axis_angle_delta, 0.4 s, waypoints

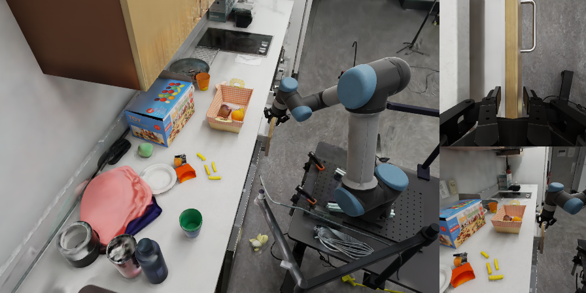R 562 -180 173, 19 -15 -97, -93 -34 -13, 32. Camera 141 890 1188, 39 -55 -73, -81 -58 0

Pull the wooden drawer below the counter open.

position: -1.3 -0.6 -1.2; rotation: -0.26 0.96 0.01 1.2; gripper: 3.2
